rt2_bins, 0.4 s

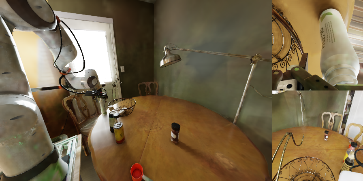R 308 422 153, 15 20 -97, -81 59 0, 88. Camera 221 -398 466, 52 81 -27, 83 -55 -6

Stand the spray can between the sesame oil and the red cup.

0 128 128 128 128 128 128 1
